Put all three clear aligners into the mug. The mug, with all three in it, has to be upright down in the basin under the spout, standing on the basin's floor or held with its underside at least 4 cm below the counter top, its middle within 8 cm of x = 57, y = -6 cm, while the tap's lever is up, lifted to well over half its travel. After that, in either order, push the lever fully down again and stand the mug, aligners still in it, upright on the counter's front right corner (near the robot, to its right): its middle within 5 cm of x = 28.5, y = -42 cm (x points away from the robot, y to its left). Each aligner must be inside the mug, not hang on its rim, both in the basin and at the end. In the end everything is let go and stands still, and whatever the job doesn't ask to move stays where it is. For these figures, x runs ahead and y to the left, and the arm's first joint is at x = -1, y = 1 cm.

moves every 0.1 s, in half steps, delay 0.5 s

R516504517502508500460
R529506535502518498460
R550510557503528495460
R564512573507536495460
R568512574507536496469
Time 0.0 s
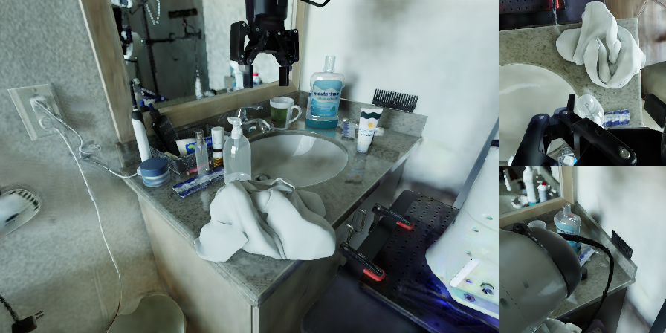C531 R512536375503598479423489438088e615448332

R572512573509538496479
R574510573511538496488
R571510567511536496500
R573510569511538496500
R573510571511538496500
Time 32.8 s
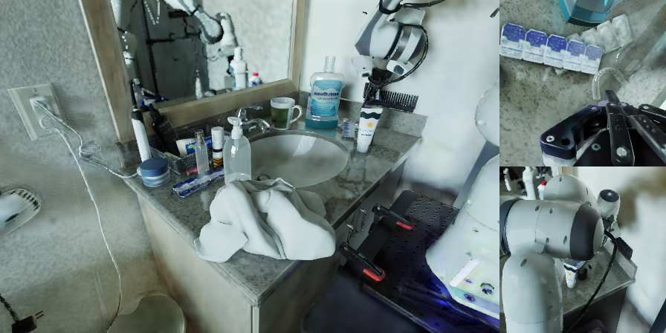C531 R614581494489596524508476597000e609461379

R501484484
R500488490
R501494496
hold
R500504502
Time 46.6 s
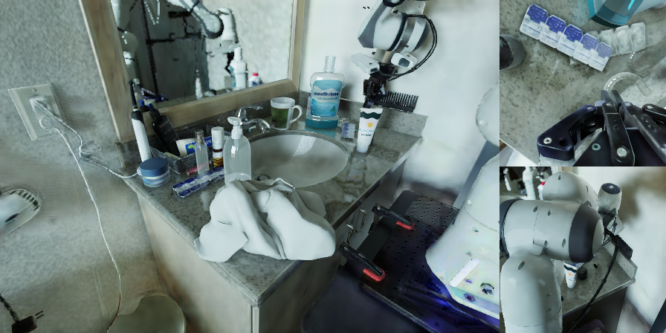C531 R615580492490598516489483598008e609460377

R495492475
R489486447
R480476420
R469468398
R460458384
R465462399
R458460400502500502492
R452460404502498500492
R443460401500496498492
R429458408497486495492
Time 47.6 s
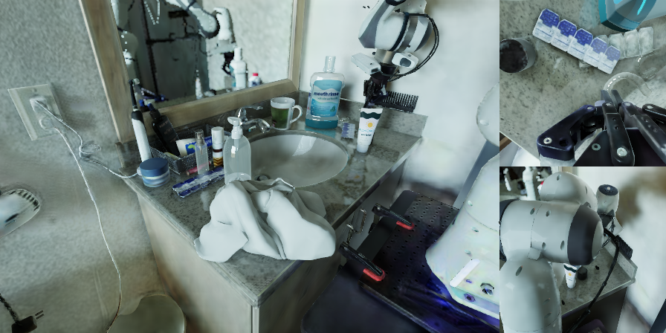C531 R612579485490598516487483598008e610457372

R420456414496474489492
R431462428494474489492
R429462441491472487492
R427464449491472485492
R433468458491474485492
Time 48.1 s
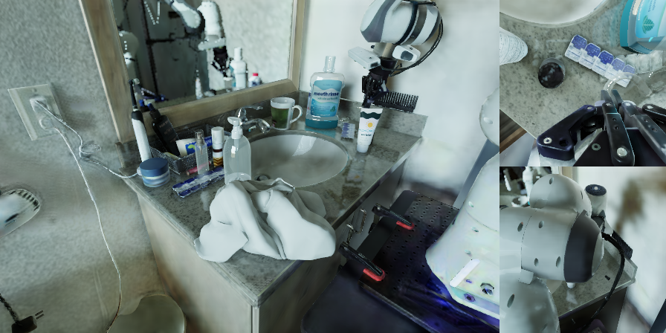C531 R604572472492598516483483597008e612452359

R423466473491472485492
R419464484491470484492
R423464491491470484492
R421470504490468482492
R419478514490466480492
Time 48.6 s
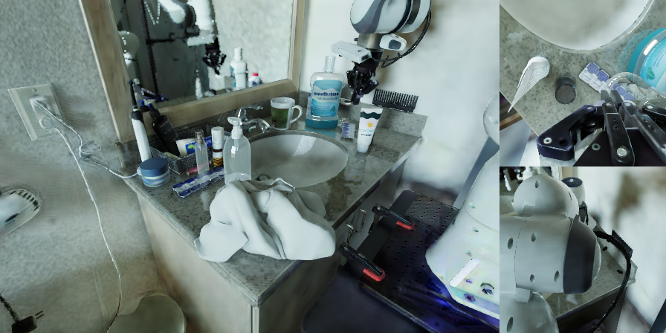C531 R589566465497599512463488592008e612450352

R429486520490468482492
R427492531488468482492
R426494539486466482492
R429494545484468483492
R427498553484468483492
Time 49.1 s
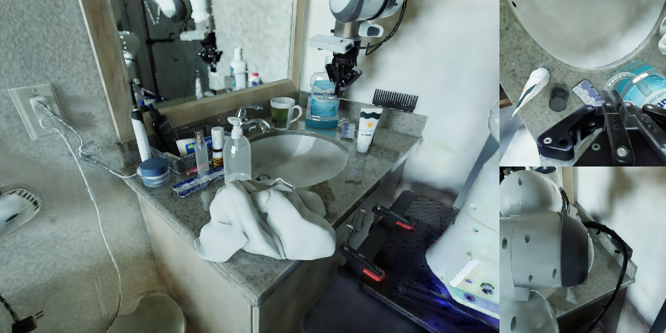C531 R574559463504600509445495583008e609451353

R427502562484466483492
R426506568484466481492
R447506551487476484492
R448508557487476486492
R453508558487476486492
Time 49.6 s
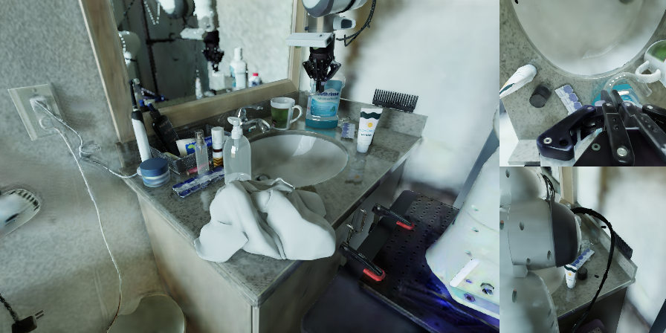C531 R559557469512599504430505571008e601455363

R455506560489476486492
R456506558489478488492
R464504544492482489492
R471504536492486491492
R478500531494488491492
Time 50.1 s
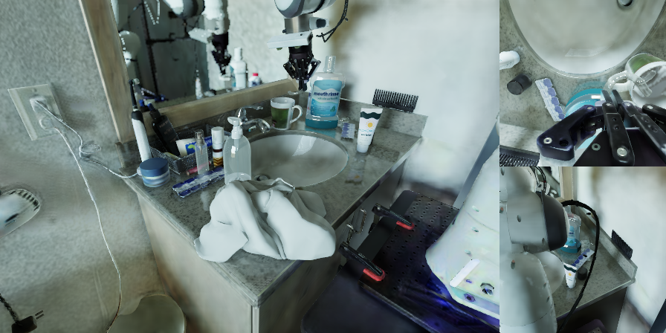C531 R548559479518598500419515557008e591463376

R481498526494488491493
R482496522494488491492
R483496518495490493492
R485498515496490493492
R485498515496492493492
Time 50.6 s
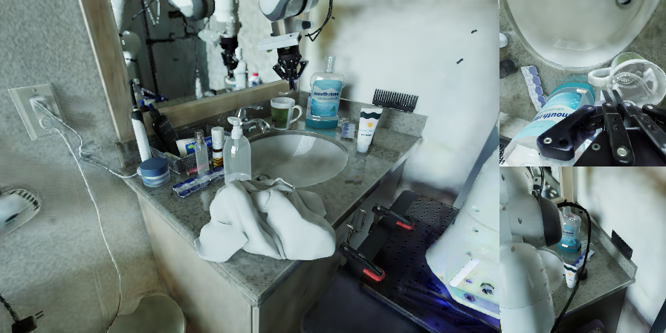C531 R542561487522598498415520549008e585472385

R486498511496492493492
R489496506497494495492
R493496504497494495492
R498494498497496495492
R499492496497496495492
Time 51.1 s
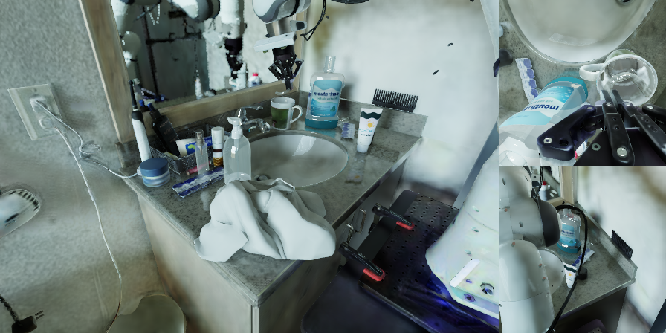C531 R539561491524597497413523544008e582477389

R499492496497496495493
R499492494
R499494496
R499498496
hold
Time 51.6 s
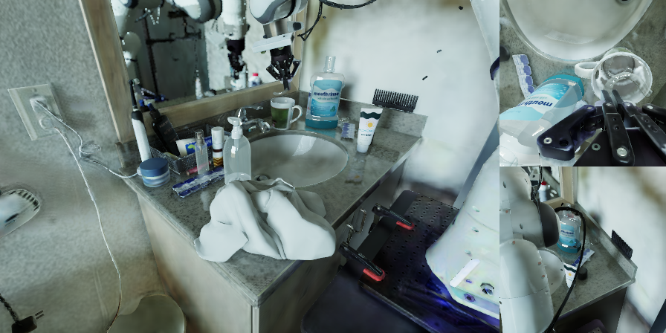C531 R538562493525597497413524543008e580480391

hold
hold
hold
hold
hold
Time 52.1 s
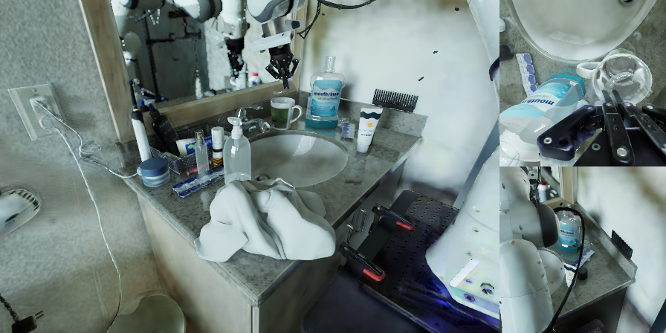C531 R538561492527596496412526541008e580481391

R506516499
R509534494
R507554495
R505566495
R504562497
R502554498
R502544498
R500536498505502503493
R499532496505502503493
R499528496505502503493
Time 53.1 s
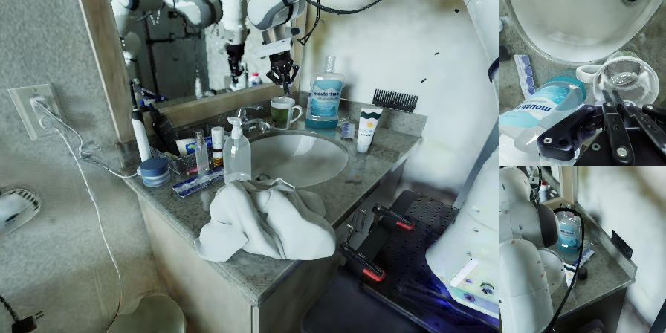C531 R539568491528596495413528540008e579482392

R501526496505504503493
R501526496505504503493
R501526496505504503493
R499522496505504503493
R499518496505504503493
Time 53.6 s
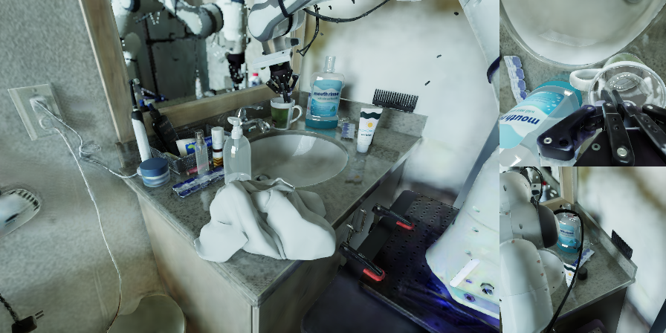C531 R539575492528596495412528539008e579483393

R499512496504504501493
R499508496502504502514
R499506496502504502511
R499506496504504501510
R499506496
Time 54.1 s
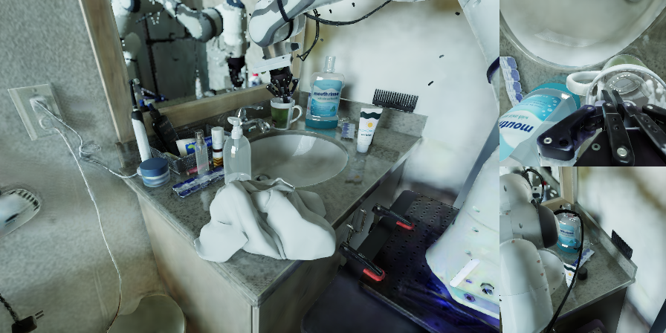C531 R539578492528596496412527539008e579484393

R501504496
R503500493
R503494493
R501490494
R501490496
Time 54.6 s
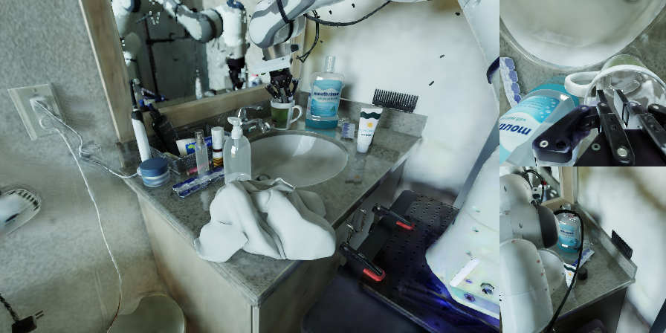C531 R539579492527596497412526540018e579484393

R502494498
hold
hold
hold
hold
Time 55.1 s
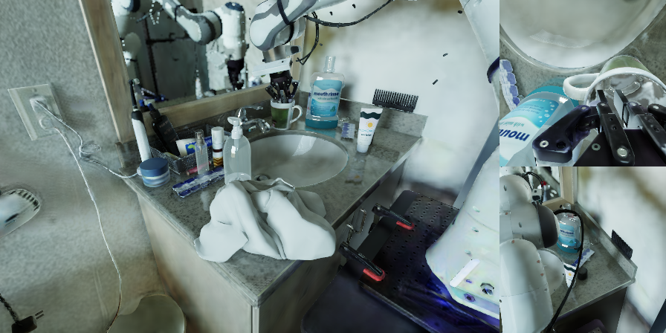C531 R539579491527596497412526541018e579483392

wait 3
R500476502
R500450502
R503418495
R508390488498500502500
R524396467497500505505
R538412447495498507505
R553436428494498511500
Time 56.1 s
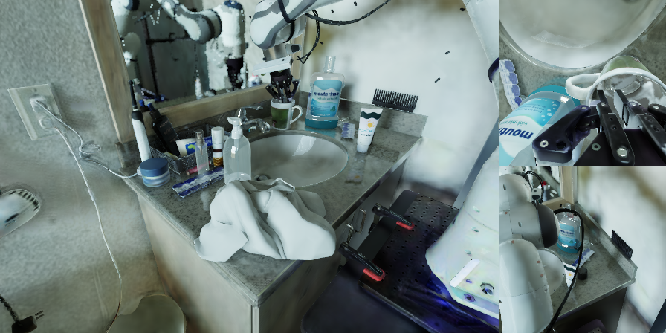C531 R539578491527596498412526541018e580481391

R545464432494498509500
R552476433499498515500
R558482433504496518500
R568484433506496521500
R581486435513496524500
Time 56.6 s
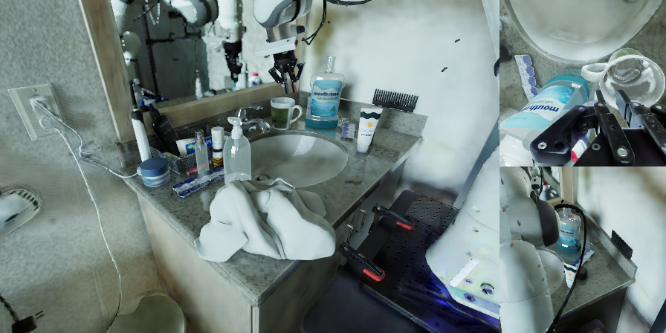C531 R543562488526597499413524543024e584473385

R588486440521496524500
R588488442525496524500
R591492447527496521500
R595496452528496517500
R598496460527494515500
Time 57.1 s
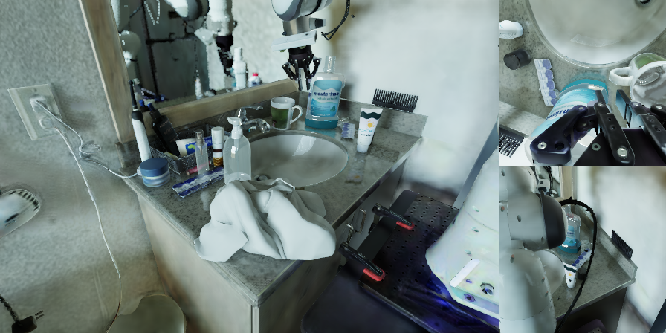C531 R555559480521598503411517543024e593461374

R575494469523494512500
R575496477523494512500
R577496487527496511500
R588498493529496513500
R574496493522496510500
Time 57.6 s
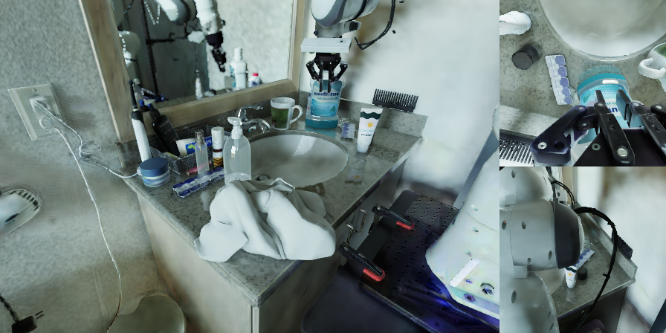C531 R572560474509598519410500545024e606452358

R578496501526496509500
R580496511531496510500
R579498517533496512500
R585508528530496508500
R584514540530498506500
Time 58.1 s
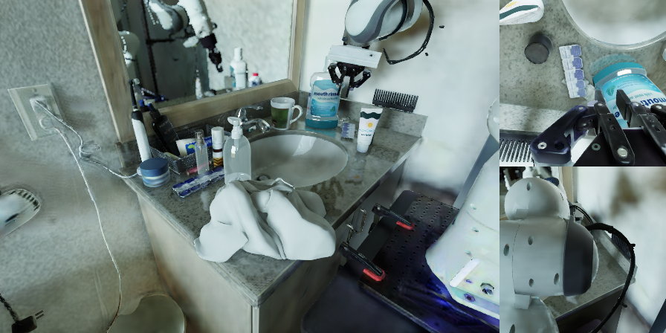C531 R586562471502594533411486543024e613449349

R573514547525498503500
R558522568517498495500
R544530585510498488500
R537534605505498483500
R528526598503498483500
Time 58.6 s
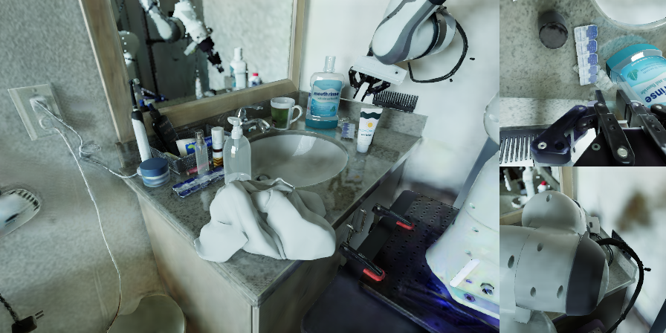C531 R600564472494586550412472538024e617449347

R522530610503498483500
R521534614503498485500
R520538622503500485500
R518532609502500487500
R510540610502500489500
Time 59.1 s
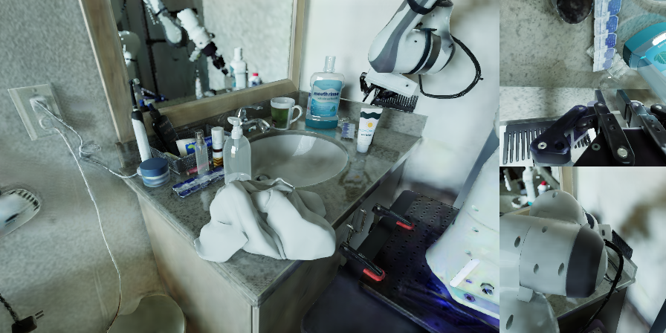C531 R609570480497583555411473536024e614451356

R504546611502500489500
R502542604502500489500
R493548597503500493500
R487548588
R484544581
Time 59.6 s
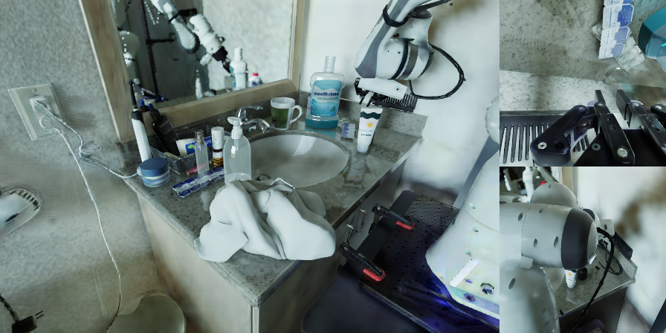C531 R611576492503583555409479536024e607457370

R487532566
R487526560
R488522553
R487520549
R487520547
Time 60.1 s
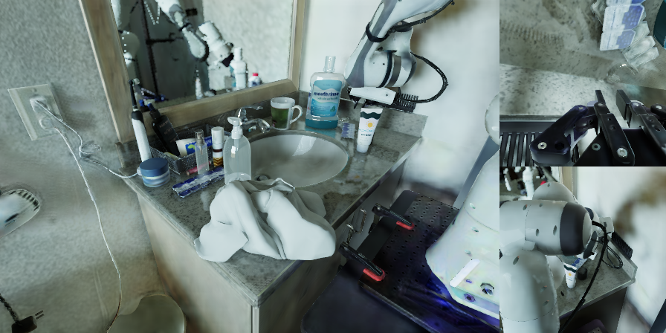C531 R611584503506583555408484535024e602463381

R487520546
R489520545
R488520543
R488518543
R491514538
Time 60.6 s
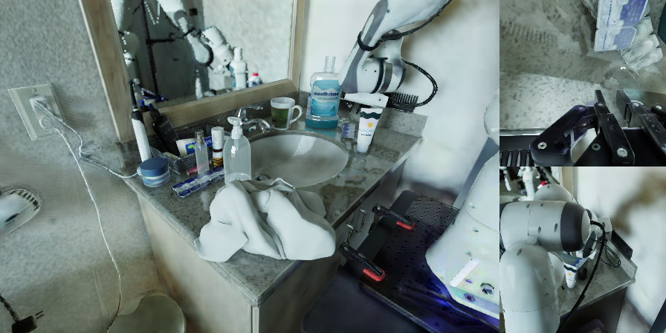C531 R609588507507583555407485534024e600467386

R493508536
R495506534
R494504532
R494502530
R494504530
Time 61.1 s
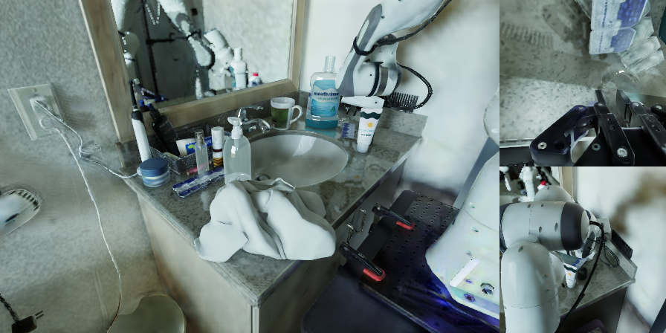C531 R608590509507583555407485534024e599469388

R495504527
R498504521
R500502510
hold
hold
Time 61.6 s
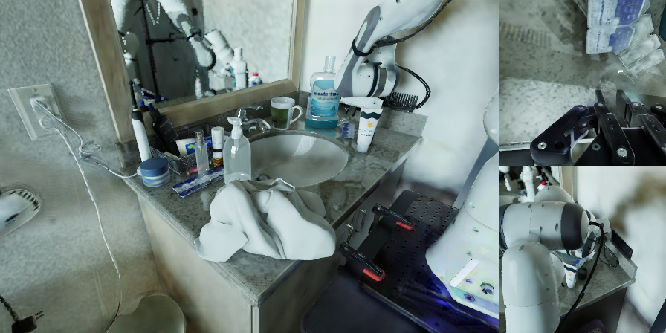C531 R607591511507583556408484535024e599471390

R499498496
R499498494
R499498494
R499498494
R499498494
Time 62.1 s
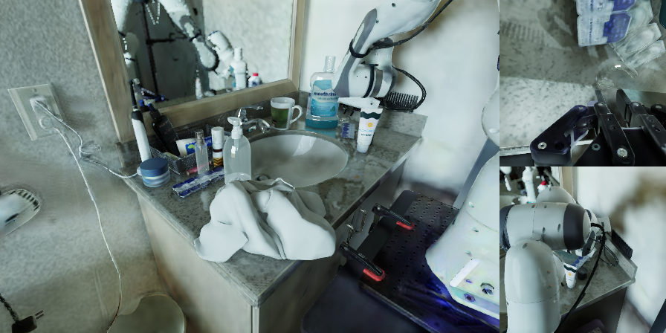C531 R607592514506582557408482536024e599472392

R499498494
R499498494
R499498494
R499498494
R499498494
R499498494
R499496496
R499498496
R501498496
R501500496
R501500496
hold
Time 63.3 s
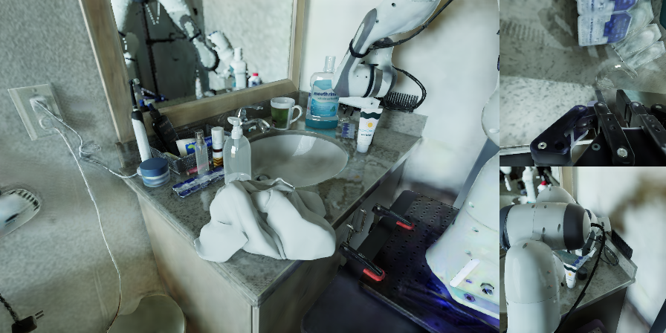C531 R607591514506582556408483535024e599472392

hold
hold
hold
R502508498496498499500
R505516493490496500500
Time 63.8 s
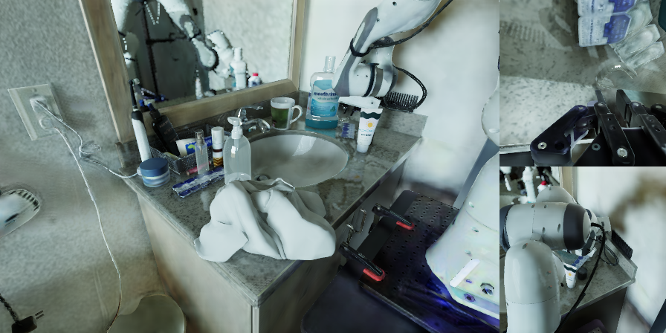C531 R607591513506583556408483535024e599472391

R505524493492496500500
R505524497494498501500
R505524503
R505526505
R505526507
R505526507
R506526509
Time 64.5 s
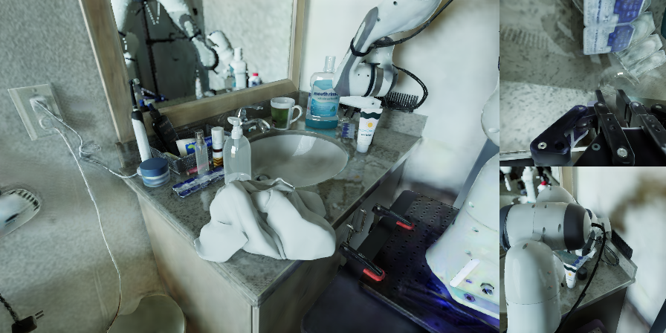C531 R607593511505585553408484535024e600472391

R506526511
R505522513502500498492
R507518513504500497492
R505516515504500499495
R505514515
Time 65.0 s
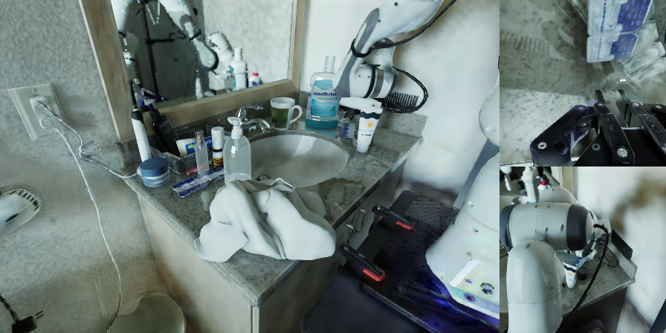C531 R607595510505585552408484535024e601472392

R505514515
R505514515
R505514515
R505514513
R504514509
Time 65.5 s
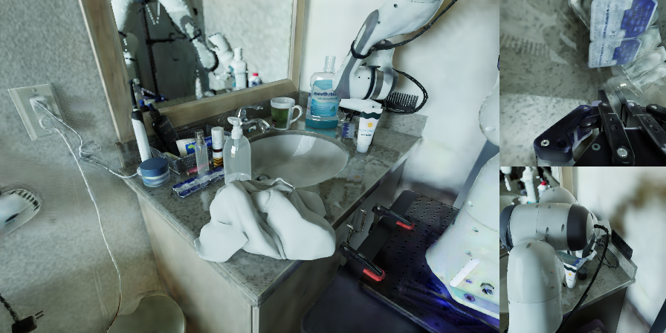C531 R607597510505586551408484535015e601473392

R504512507
R506508499498504498500
R508508490496508499500
R513510481494512499500
R518510476492516500500
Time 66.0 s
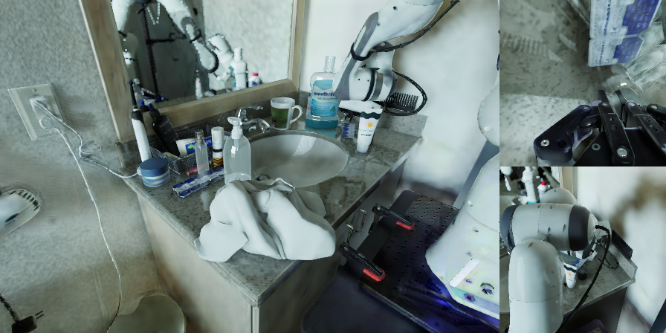C531 R607597511505584553408483535015e601474393

R518510470492518500500
R520510465490520500500
R514510467490518500485
R510510469490514502485
R507510472492510502488
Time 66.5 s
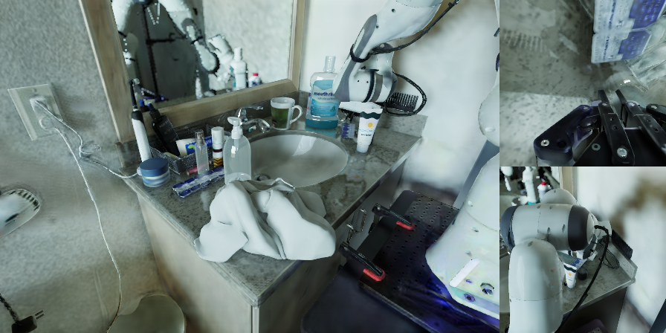C531 R609597512507584554408484536015e600475394

R507510474493508504490
R509510474492508502490
R509510474492508502490
R509510474492508502490
R509510474492508502490
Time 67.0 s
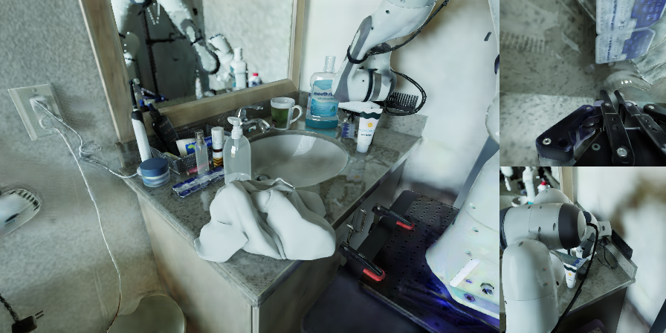C531 R610597511510585552410485541010e596475393

R509510474492508502490
R509510474492508502490
R509492474492508502490
R509474474492508502490
R515444464495508503490
R522412455495508503491
R528388447497508505492
R527372442497508505493
R518396447497506507493
R511428453497506507494
R504460460497504507494
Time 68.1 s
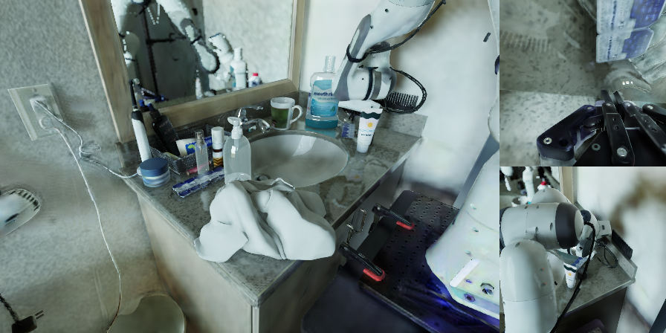C531 R611595510512586550410487542007e595473390

R499480465497504505494
R496486468497504505494
R493484473497502505494
R491484475
R492484481
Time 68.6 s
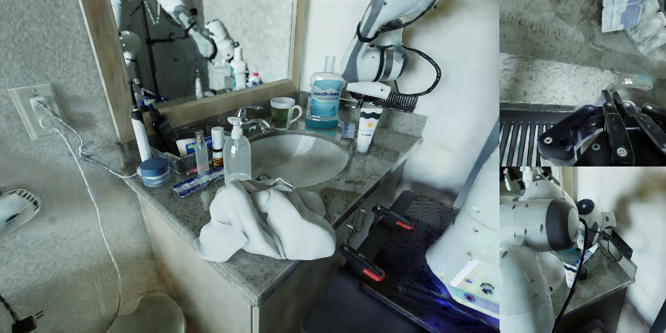C531 R615581507512585550411487544007e596465382

R498488488
R499494494
hold
R501504504
R501504506
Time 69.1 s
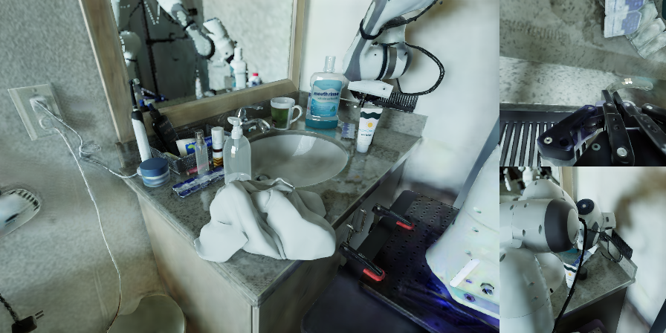C531 R615580504512586549412486545007e597464380

R501504506
R501504506
R501504506
R501504506
R501504506
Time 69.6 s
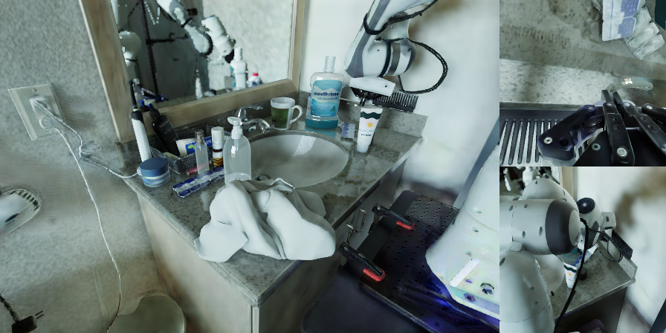C531 R615579502511587549412486545006e598462378

R501504506
R502502508
R500500508
R500498508
R500498508
R499498506
R501498504
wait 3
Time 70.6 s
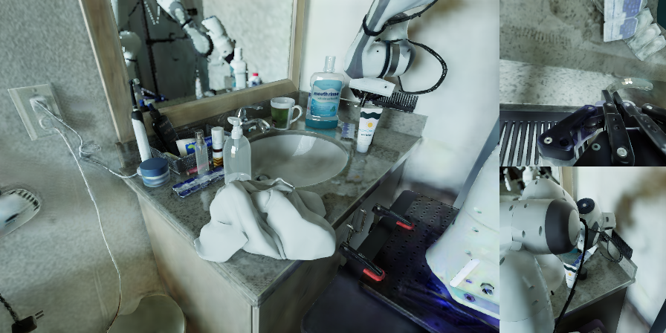C531 R615579503511587549412486545006e597462378

hold
R501488475499502504494
R500476449495502507494
R497464423492500512494
R489454396489500515494
R482448379487498519494
R480458392487498519494
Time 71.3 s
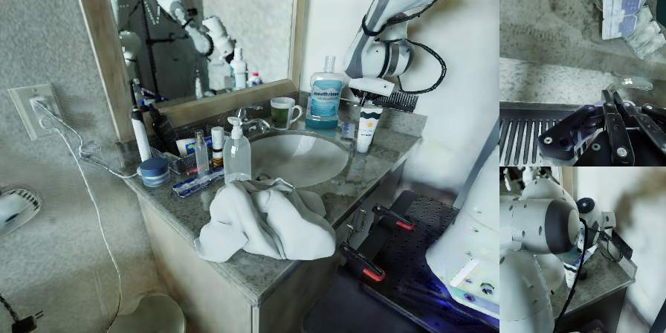C531 R615579503511587549412486545006e598462377

R467460388486498521494
R457462388484498524494
R449460386484498524494
R452468402486496523494
R443466407486488513494
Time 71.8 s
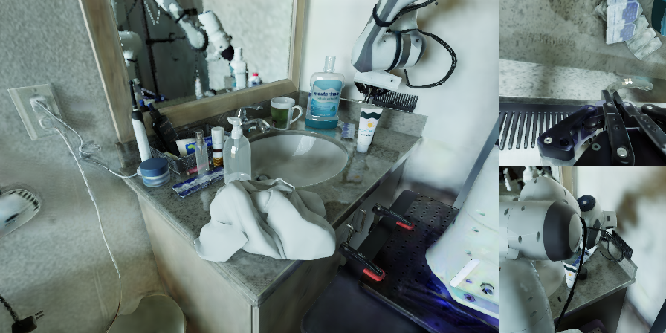C531 R615572494509588547413484547006e603457369

R432466414486480503494
R432470424487478498494
R418470435488474492494
R415472442489470486494
R425478450489472484494
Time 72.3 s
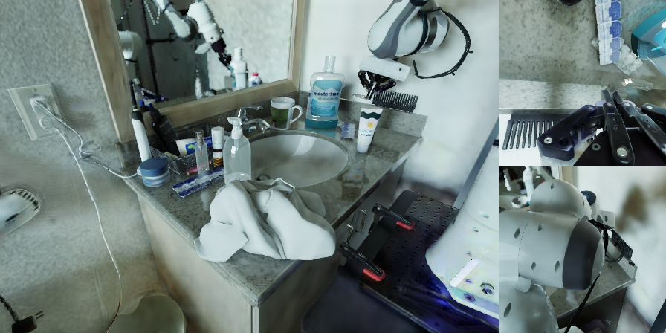C531 R610566481501591541414480547006e615451355

R421480463491472484494
R420480475490472482494
R415480484490472480494
R409482494489468478494
R407486504489466474494
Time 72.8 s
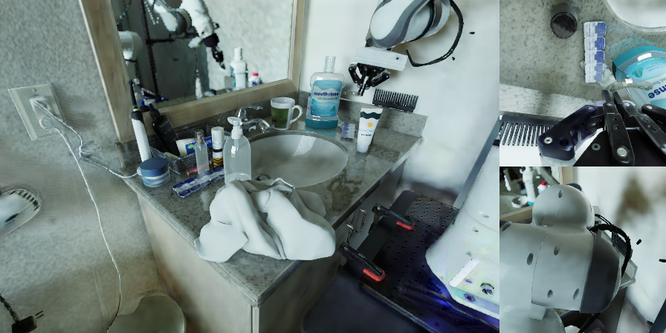C531 R595561472501594535406489533006e621450348

R411492514489466474494
R413498524489468474494
R410504530489470474494
R413506534489472476494
R410510540492480481494
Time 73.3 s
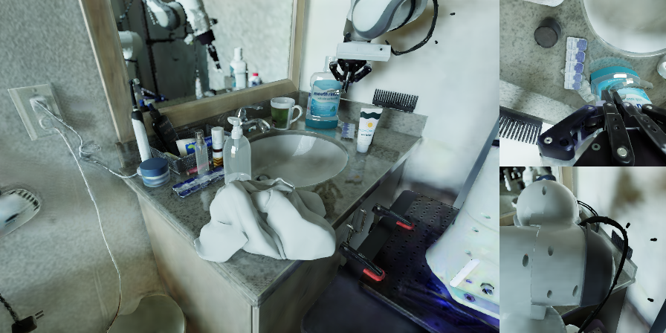C531 R579557470505595532402500518006e617450349

R411514546495488485494
R413516552495494487494
R433514542496496491494
R434516546496498491494
R438516547498498492494
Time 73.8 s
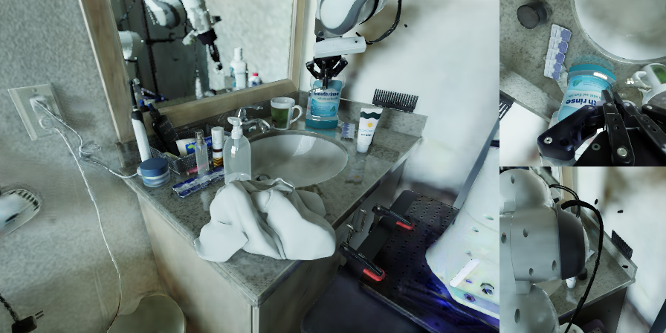C531 R563556475514594531401514501006e605452355

R440514547496498493494
R446514544497500495494
R455512531497500495494
R465512527
R471510520
